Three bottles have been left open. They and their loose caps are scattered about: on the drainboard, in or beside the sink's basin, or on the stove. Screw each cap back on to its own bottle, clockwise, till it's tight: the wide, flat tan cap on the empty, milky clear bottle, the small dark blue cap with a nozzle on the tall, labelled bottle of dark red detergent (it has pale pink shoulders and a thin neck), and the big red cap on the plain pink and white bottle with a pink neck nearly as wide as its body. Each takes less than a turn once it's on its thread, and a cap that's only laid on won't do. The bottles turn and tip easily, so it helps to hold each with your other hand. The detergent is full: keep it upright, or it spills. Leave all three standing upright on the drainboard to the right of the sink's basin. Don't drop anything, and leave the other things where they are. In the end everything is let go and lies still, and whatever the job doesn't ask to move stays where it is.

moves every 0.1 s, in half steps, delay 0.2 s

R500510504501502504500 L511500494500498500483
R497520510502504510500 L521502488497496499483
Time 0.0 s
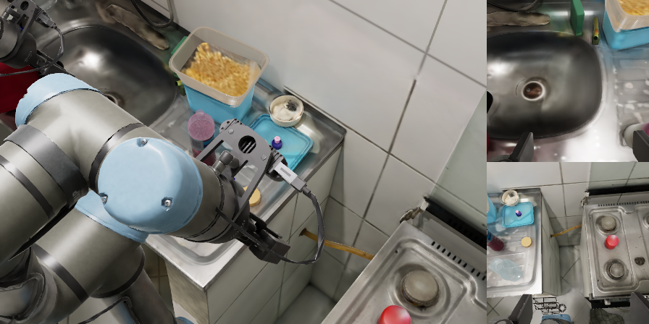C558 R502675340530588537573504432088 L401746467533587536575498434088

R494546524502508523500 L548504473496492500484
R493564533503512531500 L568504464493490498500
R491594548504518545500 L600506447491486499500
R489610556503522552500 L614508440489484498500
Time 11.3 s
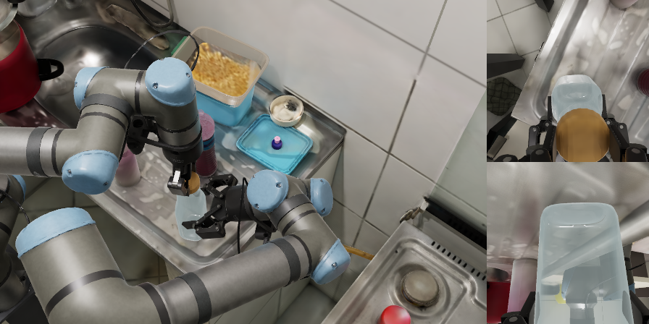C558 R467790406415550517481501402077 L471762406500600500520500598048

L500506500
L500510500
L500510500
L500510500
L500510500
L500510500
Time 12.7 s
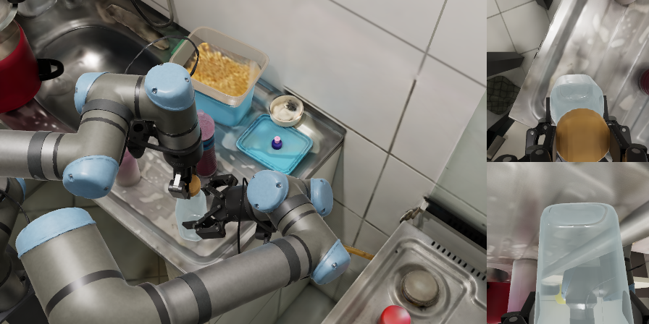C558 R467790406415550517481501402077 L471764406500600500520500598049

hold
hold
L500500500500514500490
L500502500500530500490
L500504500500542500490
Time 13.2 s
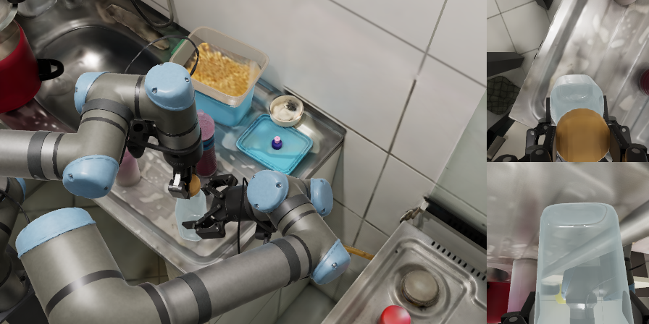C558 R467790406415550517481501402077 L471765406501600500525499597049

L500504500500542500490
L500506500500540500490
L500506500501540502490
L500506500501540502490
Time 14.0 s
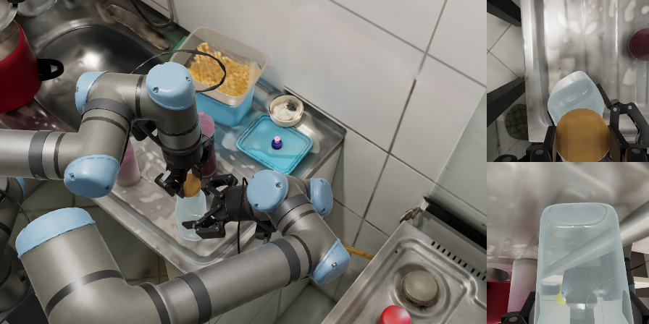C558 R467790406415550517481501402077 L472765406502600500568499573049

L498506501501542502490
L497506499501542502490
L497506499501540502490
L497506499501540502490
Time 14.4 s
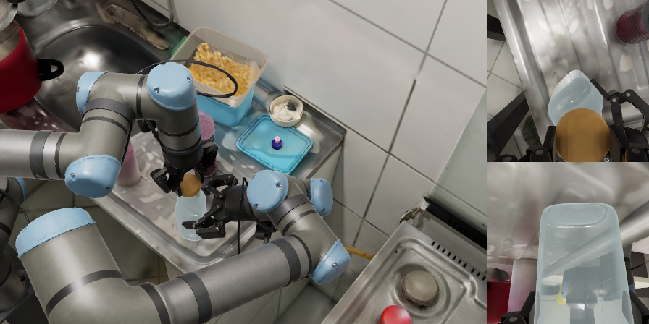C558 R467790406415550517481501402077 L471765406502600500586499550049

L500506500501540502490
L500506500500542500490
L500506500500542500490
L500504500500542500490
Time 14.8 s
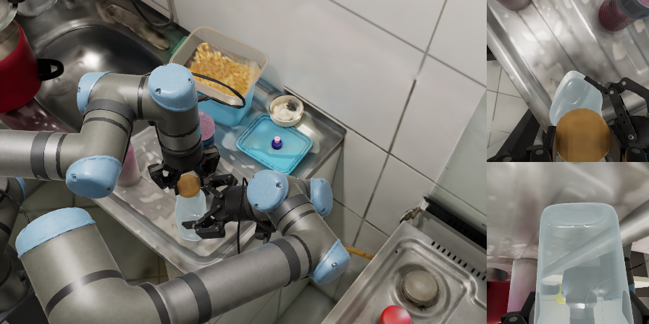C558 R467790406415550517481501402077 L471766406501600500596499526049

L500502500500540500490
L500504500501540502490
L500504500500540500490
L500506500501540502490
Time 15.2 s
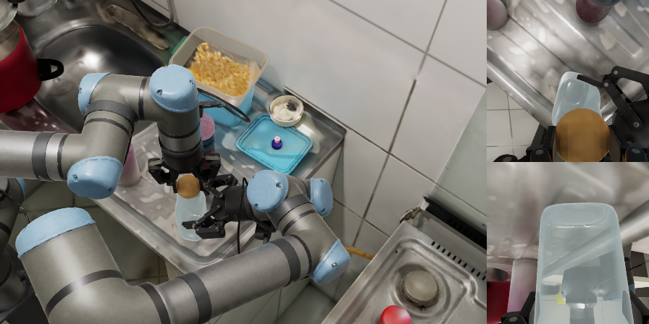C558 R467790406415550517481501402077 L471766406501600500600499504049

L500506500500540500490
L498508501503540501490
L498506501503542501490
L498506501501542502490
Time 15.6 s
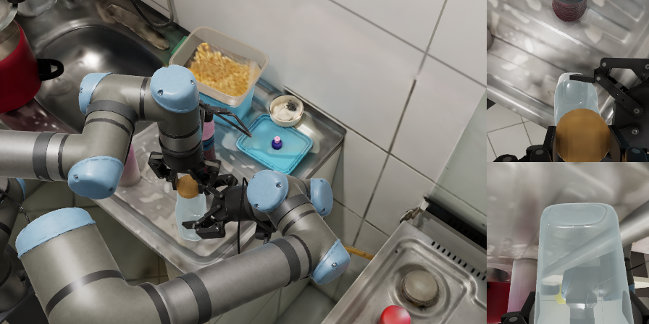C558 R467790406415550517481501402077 L471766406502600500598498478049

L497506499501542502490
L499506498501540502490
L498506501501540502490
L498506501501540502490
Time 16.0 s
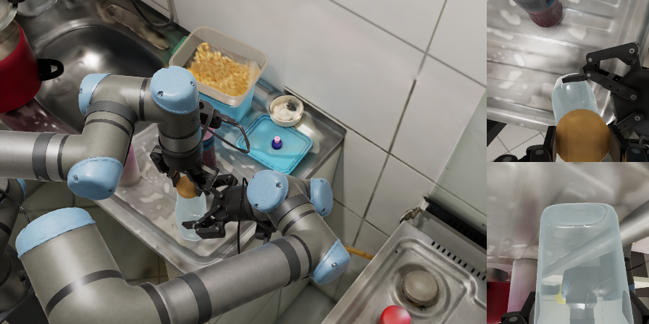C558 R467790406415550517481501402077 L471767406502600501588499453048

L498508501501542502490
L500508500501542502490
L498508501501542502490
L497510499501548502490
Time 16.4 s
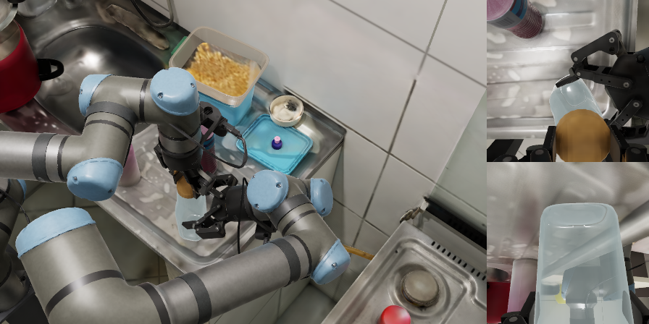C558 R467790406415550517481501402077 L471767406502600500575499434048

L500510500501562502490
L497510499501546502490
L499510498500570500490
L499510498501548502490
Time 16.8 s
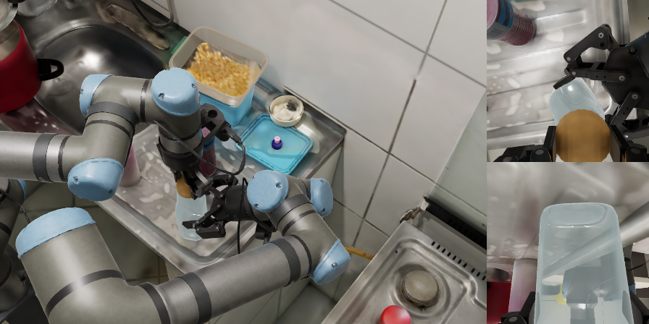C558 R468790407415550517481501402077 L471767406501600500556500417048

L499510498500576500490
R497498499 L499508498501542502490
L499512498501562502490
L500512500501568502490
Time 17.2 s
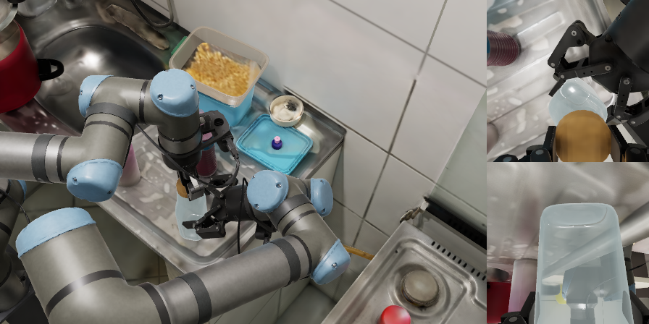C558 R467790406415550517481501402077 L471767406502600500535500406048

L499514498501554502490
L500516500501568502490
L500500500500500500490
R497498497 L500500500500500500490
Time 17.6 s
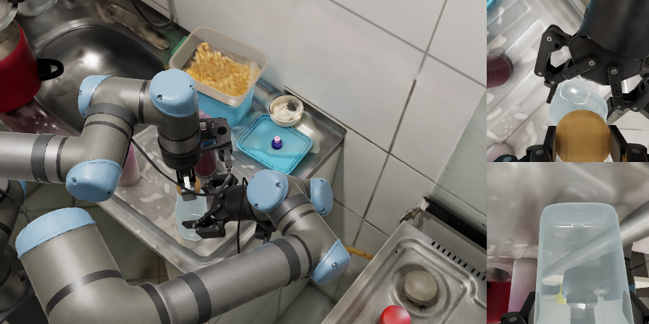C558 R468790407415550517481501402077 L471767406502600500518500402049

L502500499499512498490
hold
hold
hold
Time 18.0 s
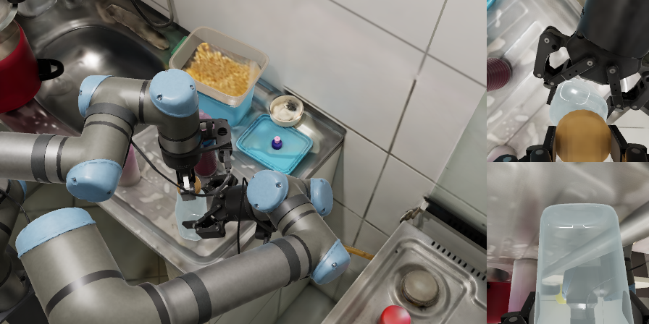C558 R467790407415550517481501402077 L471767406502600500515500401049

L500500500500512500490
L500500500500522500490
L501500502500526500490
L501502502502520499490
L501502502502514499490
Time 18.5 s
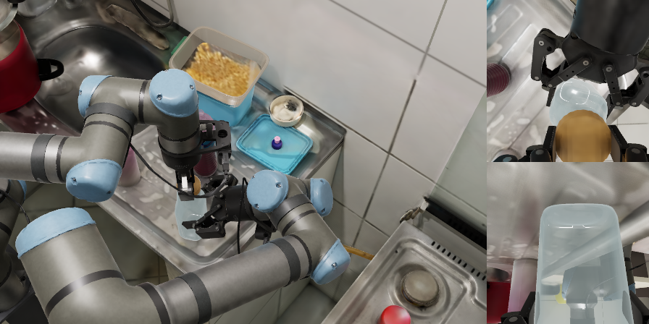C558 R467790406415550517481501402077 L471767406502600500504500400049

L501502502502510499490
hold
hold
hold
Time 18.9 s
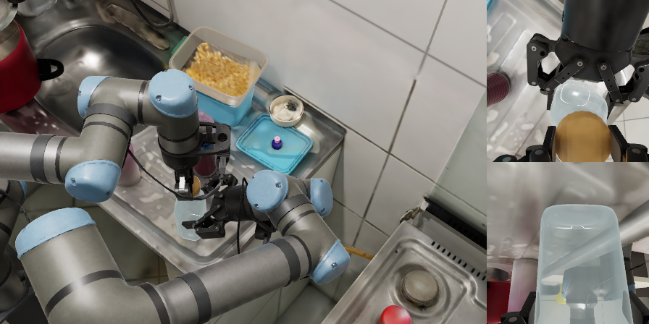C558 R467790406415550517481501402077 L471767406502600500498500400049

hold
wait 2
L498502501501500502526
L498500501501500502526
R500500500500500500514 L501492502500500500526
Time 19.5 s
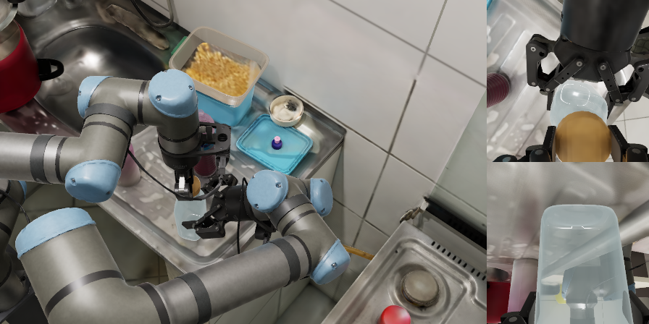C558 R467790406415550517481501402077 L471767406502600500498500400049

R502500499500500500511 L503482501500500500520
R512494498500500500511 L513470512500494500482
R520488497500500500506 L522462524500488500474
R539478496 L545458545498476501475
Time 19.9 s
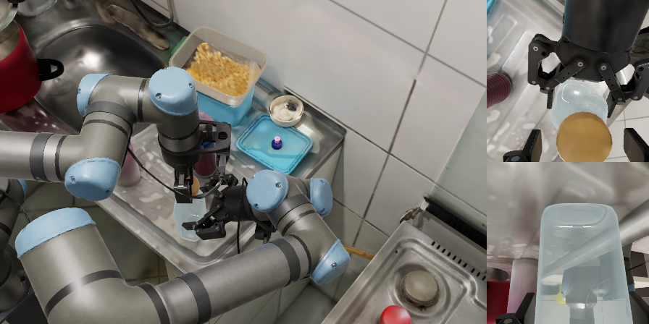C558 R467790406415550517481501402088 L472764407502600500499500400074

R549472494 L559458559499468503490
R563464508500502500496 L579464579499458503500
R566460522 L590472590501452502500
R564458555502510506500 L600476599498448501500
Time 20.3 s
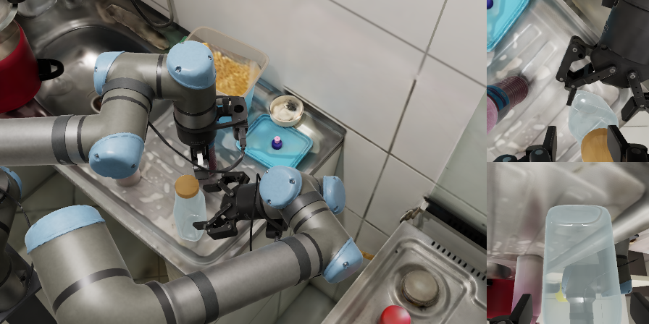C558 R476785405415550517481501402088 L482757417501600500517500402049

R558458574504518511500 L600478599499448503500
R547462602507530519500 L600482599499450503500
R541464613508536521500 L600486599501450502500
R530472606508538522500 L593500598500454500500
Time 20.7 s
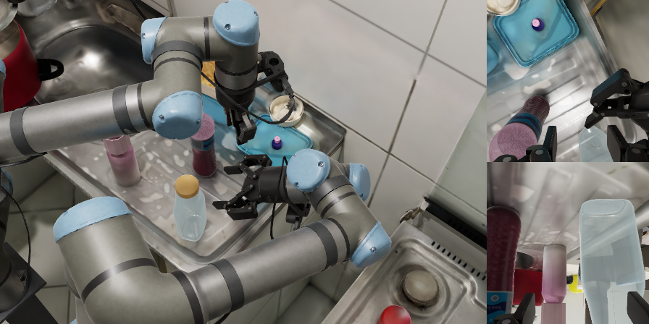C558 R486777418415545527471502404084 L500752435501600500548500412049

R525476589508536522500 L587512593498458501500
R516486558506526517500 L568544579498468501500
R512492538504518511500 L555566567499476503500
R506498515502508506500 L528600547501486502500
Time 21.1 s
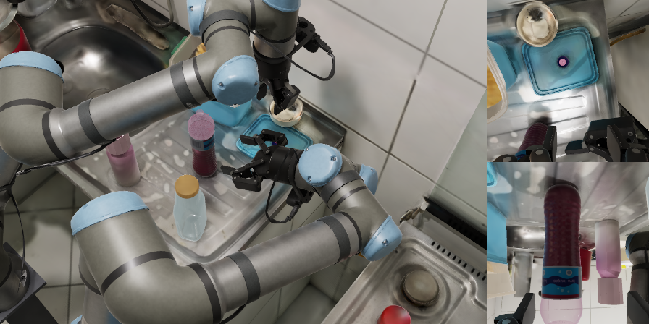C558 R491772435418532548450502413084 L517753452501600500570499429049

R503500507 L519618538500492500500
L504632526
L502628523
L497610516
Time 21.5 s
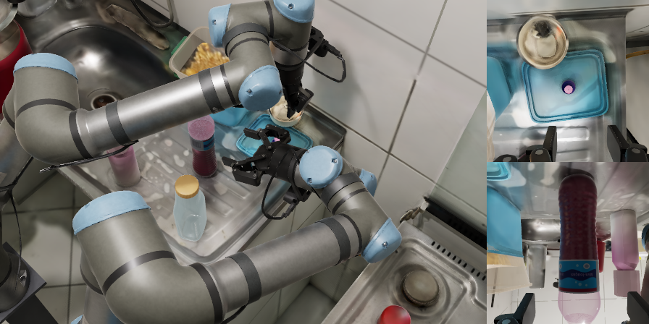C558 R491771437419529551447501415084 L521777461500600500575500433049

L499592513
L499558509
L500540504
L499518503
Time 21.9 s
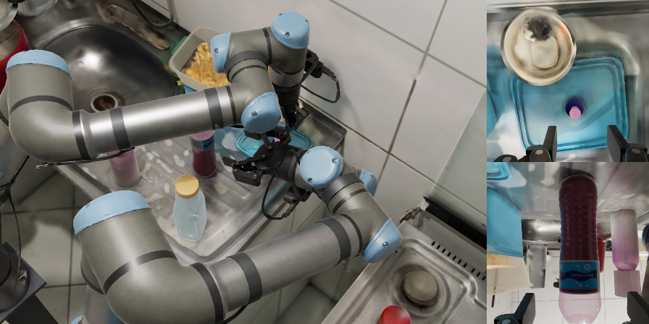C558 R492772437419529551447501415084 L521792463501600500575500433049

L498510501
hold
hold
hold
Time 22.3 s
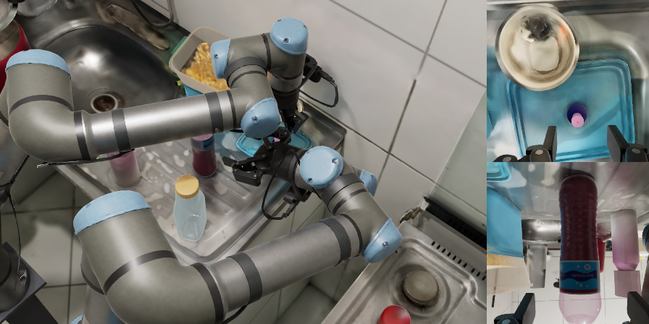C558 R492772437419529551447501415084 L521794463500600500575500433049

hold
L499512498
L497522499
L497546497
L497562497
